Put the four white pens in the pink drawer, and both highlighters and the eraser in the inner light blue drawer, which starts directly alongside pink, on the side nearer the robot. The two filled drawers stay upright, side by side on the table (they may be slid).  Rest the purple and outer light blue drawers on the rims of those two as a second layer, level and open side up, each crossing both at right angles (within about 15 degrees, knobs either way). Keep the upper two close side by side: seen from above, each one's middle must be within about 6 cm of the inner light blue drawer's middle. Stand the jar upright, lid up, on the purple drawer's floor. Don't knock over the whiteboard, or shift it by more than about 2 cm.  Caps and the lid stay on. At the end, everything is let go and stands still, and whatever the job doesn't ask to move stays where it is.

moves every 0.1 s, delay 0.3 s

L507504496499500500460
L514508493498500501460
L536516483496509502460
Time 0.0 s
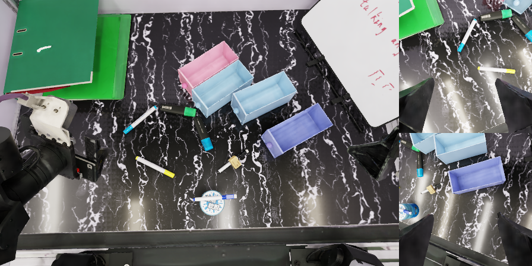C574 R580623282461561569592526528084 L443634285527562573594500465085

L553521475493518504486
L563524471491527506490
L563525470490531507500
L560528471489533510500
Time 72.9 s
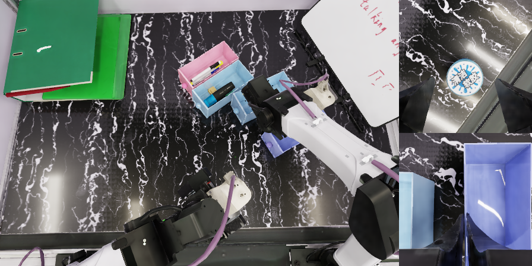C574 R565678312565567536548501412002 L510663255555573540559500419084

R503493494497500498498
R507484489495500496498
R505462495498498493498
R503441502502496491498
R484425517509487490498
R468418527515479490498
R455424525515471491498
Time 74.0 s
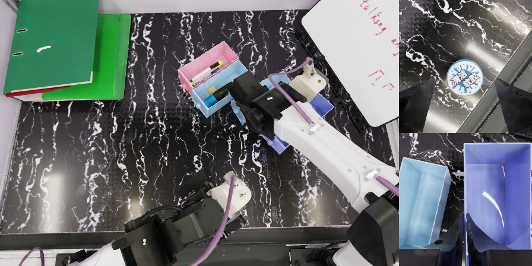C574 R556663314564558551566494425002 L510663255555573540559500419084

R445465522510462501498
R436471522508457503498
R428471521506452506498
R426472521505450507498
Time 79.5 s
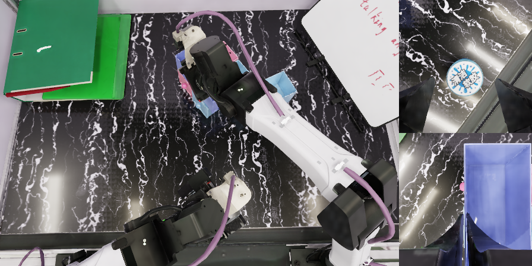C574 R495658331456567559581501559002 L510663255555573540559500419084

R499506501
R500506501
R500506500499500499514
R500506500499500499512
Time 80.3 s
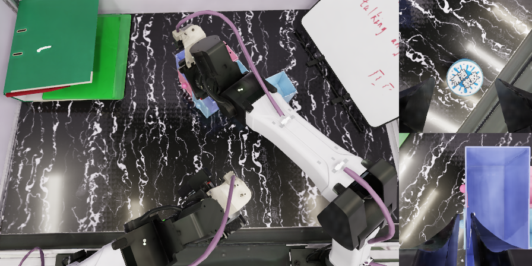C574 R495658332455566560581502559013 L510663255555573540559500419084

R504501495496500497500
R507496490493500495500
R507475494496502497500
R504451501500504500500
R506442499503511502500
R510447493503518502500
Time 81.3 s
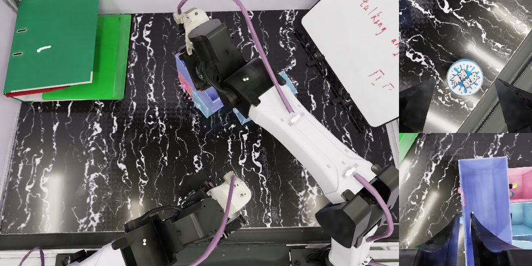C574 R497648332462568563586502550015 L510663255555573540559500419084

R553482450504552502500
R560497457502555500500
R566509469501556499500
R570515475501556497500
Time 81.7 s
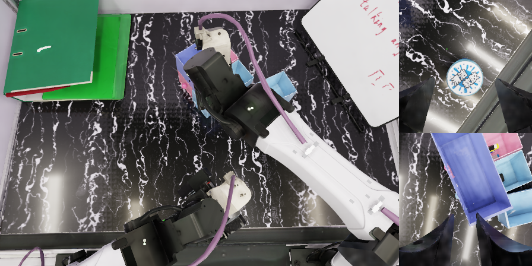C574 R506645318486569571598502517028 L510663255555573540559500419084

R571517485501555496500
R571521493501554495500
R570526505500551494500
R568524514501549494500
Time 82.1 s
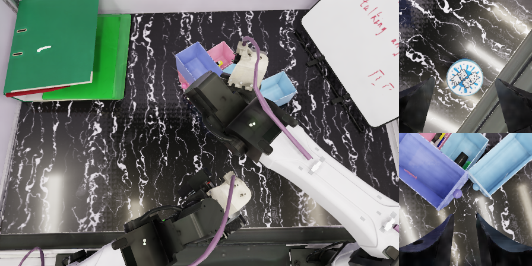C574 R520647310519570569595505468028 L510663255555573540559500419084

R561521522502543495500
R555520527503537495500
R543517519502526494500
R532514509500517493500
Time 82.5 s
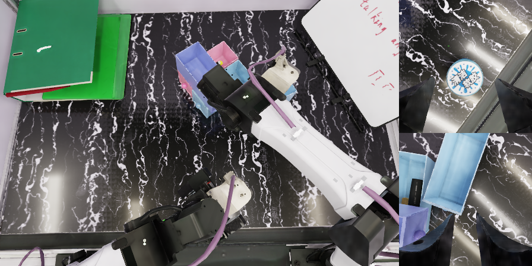C574 R538659314550571549568502427028 L510663255555573540559500419084

R520501499499508493500
R511491497500503493500
R508486496500501494500
R508486496500500494500
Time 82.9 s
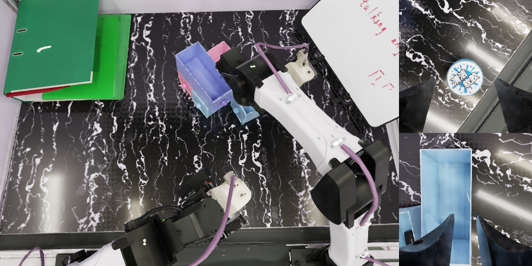C574 R549669323562571533545503411028 L510663255555573540559500419084

R508486495499500493500
R508487495499500493500
R508488495499500494500
R506493495498500495500
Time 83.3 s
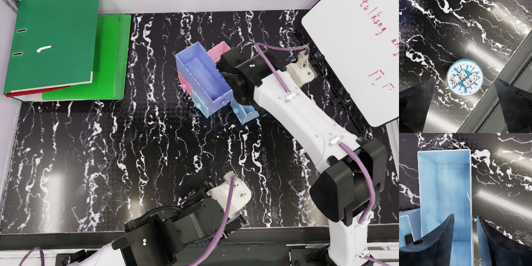C574 R549669323562571533543504410028 L510663255555573540559500419084

R504498494498499496500
R501499496
hold
R498501498
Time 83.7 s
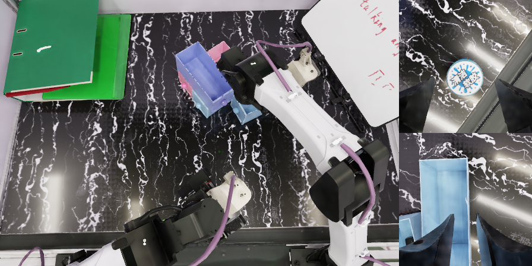C574 R551666322566568533543502410028 L510663255555573540559500419084

R498502498
R498502499
R499502499
R500502499
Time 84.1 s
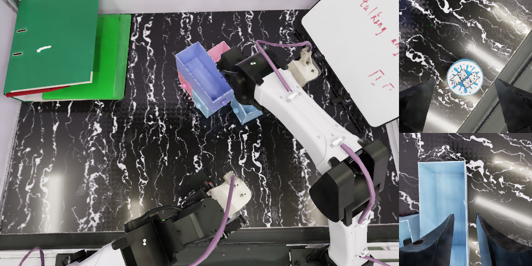C574 R552666322567567533543502410028 L510663255555573540559500419084

hold
hold
hold
hold
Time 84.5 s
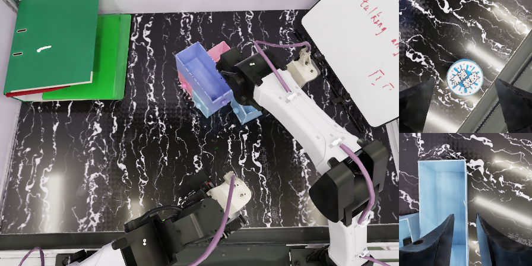C574 R551666322567567533543501410028 L510663255555573540559500419084

hold
hold
hold
hold
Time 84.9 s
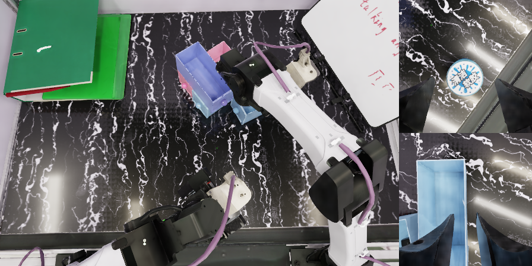C574 R551667322567567533543501410028 L510663255555573540559500419084

R498508502501500501500
R496518504502499502500
R497527503501499501500
R498530502
R497523502501499501500
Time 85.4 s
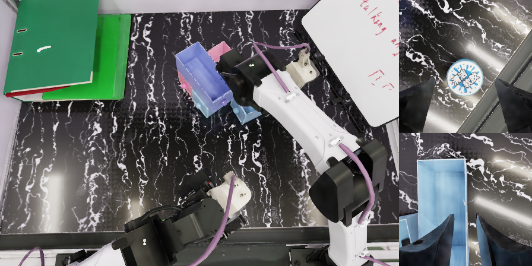C574 R551669322567567533543501410028 L510663255555573540559500419084

R497518502
R497510503
R497506502
R497503501
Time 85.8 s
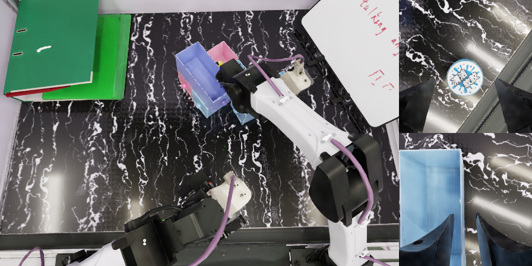C574 R552676321567567533544500410028 L510663255555573540559500419084

R498501501
R498501501
R498501501
R498501500499500500472
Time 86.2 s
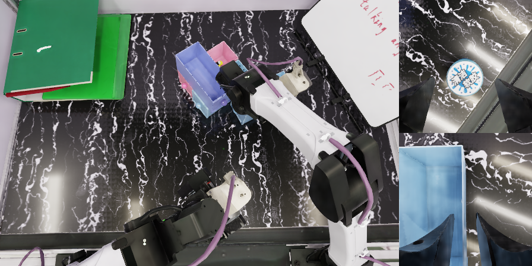C574 R552678322566567533544501410028 L510663255555573540559500419084

R499501500499500500472
R499501500499500500482
hold
hold
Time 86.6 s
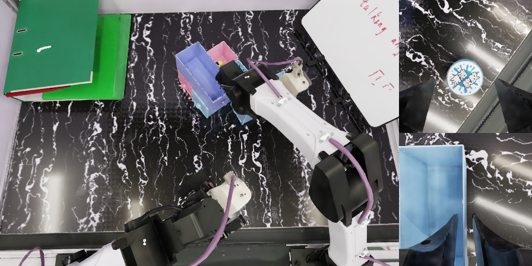C574 R552678322566567534544502410010 L510663255555573540559500419084

hold
R500497498
R500493495501501501499
R505487483500500501498
R510482470
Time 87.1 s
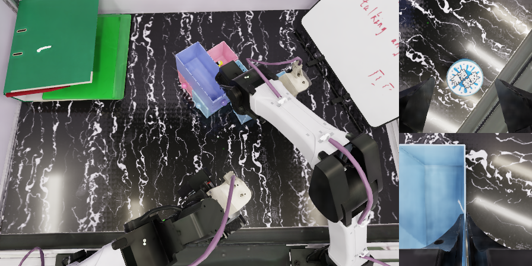C574 R552678321566567533544501410002 L510663255555573540559500419084

R513477467
R511473472
R505477487504501503498
R503486491503501502498
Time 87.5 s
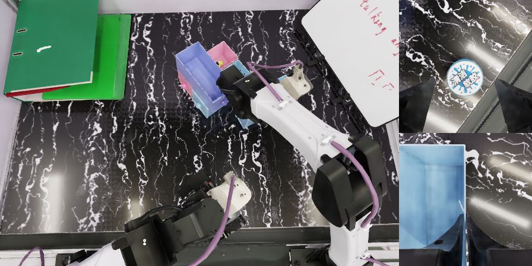C574 R554677316567567532545497411002 L510663255555573540559500419084

R502494493
R503497493
R503496494
R503496494
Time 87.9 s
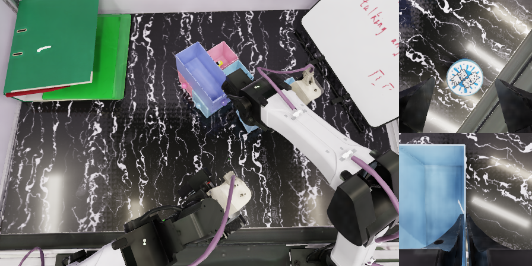C574 R555672313566567534546500411002 L510663255555573540559500419084

R502495496
R501493498
R500495499
hold
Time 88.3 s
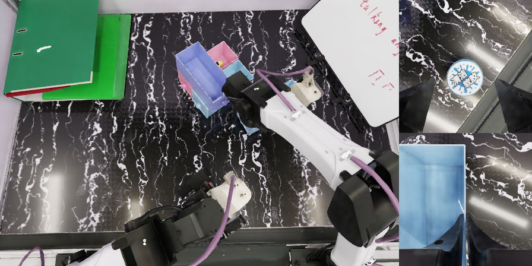C574 R556672312567567533545499411002 L510663255555573540559500419084

hold
R500503500
R500503500
R499502500
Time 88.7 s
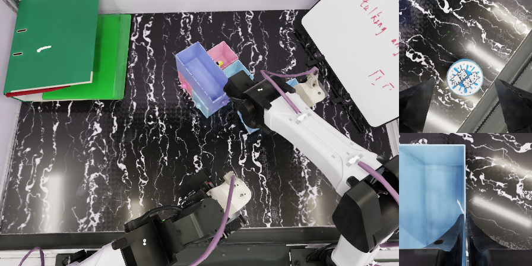C574 R556670311566567534544502410002 L510663255555573540559500419084

R500502500
R500502500
R500502500
hold
R500502500
R500491506499495497498 L505503502501500497500
R500481512500490494498 L509507504502500495500
R498467520502482494498 L507522504501500496500
R495455529506475494498 L504535502500500498500
R494448535510470496498 L501536501500500500500
R495446536512467496498 L502530500
R496455533511465495498 L504517502501500498500
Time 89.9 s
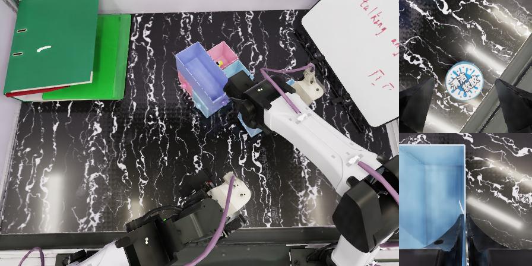C574 R555669311565567536552495415002 L511667255556572541559500419084

R495466534510464495498 L505510503501500497500
R490473536509460497498 L505504503501500497500
R486475538508456499498 L504502502
R483474540509451501498 L502501501
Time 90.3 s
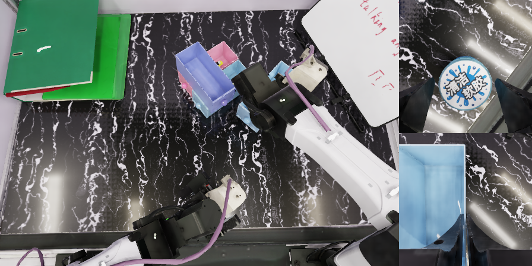C574 R553657317548563560579499438002 L509678255553575539559501419084

R480471541510448502498 L502501501
R478473541510446502498
R476474541510446503498
R473478539509446503498 L501501500500500499460
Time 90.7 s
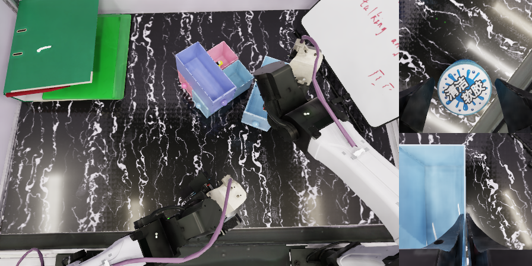C574 R552657322526565572595497468002 L510678255554574540559501419084

R472482536508447503498 L500501500500500500460
R472485543507451503498 L500500500500500500460
R472486552506456504498 L500500499500500500460
R464486558505465503498 L501500499500500500460
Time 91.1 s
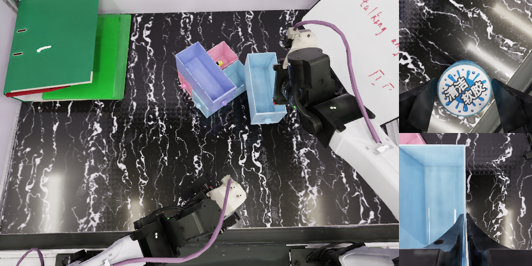C574 R549656329486567573598500518002 L510678255555573540559501419062

R458489557503473502498 L500500499500500500460
R453490548503481501498 L496499498499500502490
R451491538502487500498 L492498497498499504490
R458490523502490501498 L494485498499500503490
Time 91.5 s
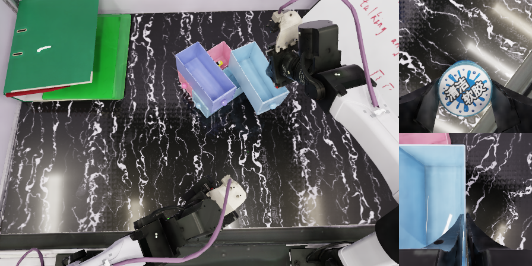C574 R543657342465568564589502546002 L510678255555573540559501419062

R466486517504493501498 L496471498499500502490
R482486513505495502498 L498464499500500501490
R491485513506497502498 L504457501501500497490
R495485514506498503498 L508462503502500494490
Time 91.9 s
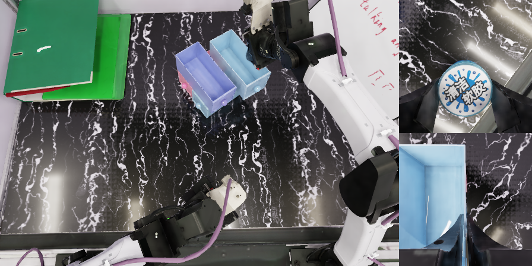C574 R531658351459571558583503556002 L509678255554575540559501419062

R495485515507498503498 L507471503502500495490
R494485516507498503498 L505479502502500496490
R494485516508498503498 L505481502502500496490
R495486514507498503498 L507479503502500495490
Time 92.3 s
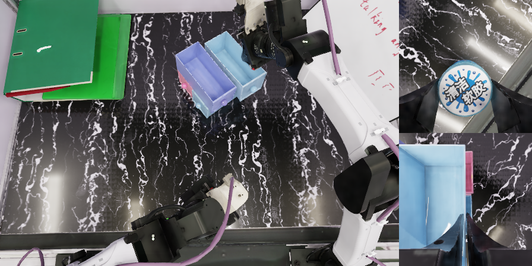C574 R529658350459572555582503557002 L509672254552576539559501419062

R496489510506498503498 L508479503502500495490
R497492508504498502498 L508480503502500495490
R498494506503499502498 L506484502502500496490
R499497504 L502492501
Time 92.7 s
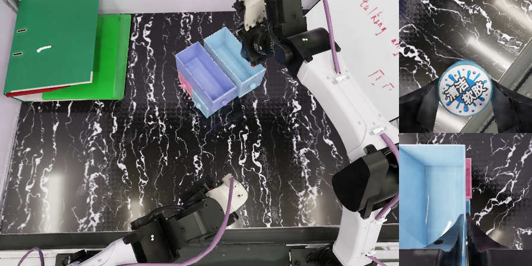C574 R528657353458570557582502557002 L508672254552576539559501419062

hold
L499503500
R501502499 L500503500
R501502498 L500502500
